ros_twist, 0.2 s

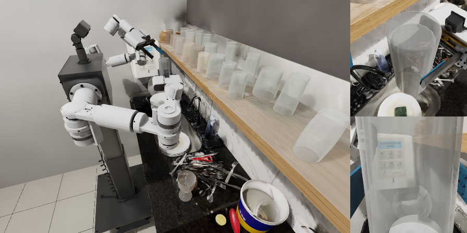R 420 -6 712, 14 98 10, 99 -15 0, 63. L 387 39 804, 57 -64 -52, -75 -66 0, 94. Camera 180 -932 1083, 25 76 -60, 95 -31 0

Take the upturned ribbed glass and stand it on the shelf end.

right_twist: {linear: {x: 0.063, y: -0.197, z: 0.047}, angular: {x: 0.01, y: -0.12, z: -0.18}}
right_gripper: {position: 0.022}
left_twist: {linear: {x: 0.000, y: 0.000, z: 0.000}, angular: {x: 0.00, y: 0.00, z: 0.00}}
left_gripper: {position: 0.094}
